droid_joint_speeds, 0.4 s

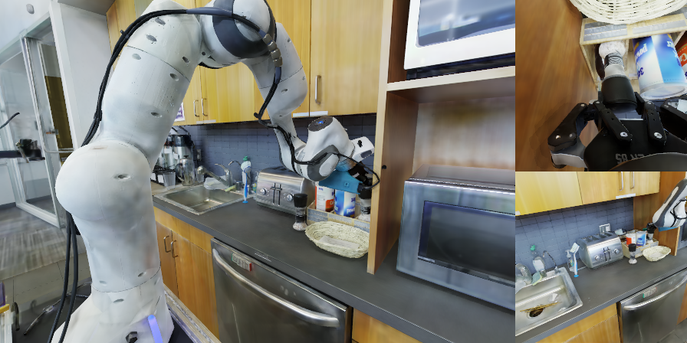R joints -25 26 10 -122 7 196 -13, 711 -208 203, 72 -18 -67, 24 97 0, 54. Camera -118 -436 421, 73 66 -18, 66 -75 -3

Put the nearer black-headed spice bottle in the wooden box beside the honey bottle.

[-0.01, 0.12, 0.00, 0.02, -0.03, 0.10, 0.01, 0.84]
